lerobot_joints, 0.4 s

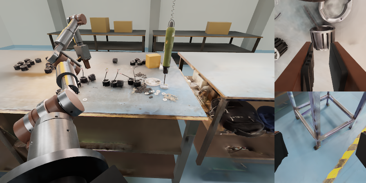R joints -101 77 113 -100 26 45 -11, 673 -469 -340, 77 0 -64, 0 -100 0, 72. L joints -116 -1 76 -44 -70 117 -144, 443 949 113, 10 -13 -99, 1 99 -13, 15. Torso joints 232. Base. Head 49 31. Camera 122 55 437, 57 64 -51, 75 -66 0
{"right_j1.pos": -100.9, "right_j2.pos": 77.4, "right_j3.pos": 113.4, "right_j4.pos": -99.5, "right_j5.pos": 25.9, "right_j6.pos": 44.8, "right_j7.pos": -11.0, "right_grip.pos": 100, "left_j1.pos": -116.3, "left_j2.pos": -1.2, "left_j3.pos": 76.0, "left_j4.pos": -44.4, "left_j5.pos": -70.1, "left_j6.pos": 117.1, "left_j7.pos": -144.5, "left_grip.pos": 21, "t1.pos": 232.1, "forward.pos": 0.0, "left.pos": 0.0, "turn_left.pos": 0.0, "pan.pos": 48.6, "tilt.pos": 31.4}

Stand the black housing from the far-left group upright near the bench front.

{"right_j1.pos": -100.9, "right_j2.pos": 77.4, "right_j3.pos": 113.4, "right_j4.pos": -99.5, "right_j5.pos": 25.9, "right_j6.pos": 44.8, "right_j7.pos": -11.0, "right_grip.pos": 100, "left_j1.pos": -116.3, "left_j2.pos": -1.2, "left_j3.pos": 76.0, "left_j4.pos": -44.4, "left_j5.pos": -70.1, "left_j6.pos": 117.1, "left_j7.pos": -144.5, "left_grip.pos": 11, "t1.pos": 232.1, "forward.pos": 0.0, "left.pos": 0.0, "turn_left.pos": 0.0, "pan.pos": 48.5, "tilt.pos": 31.4}
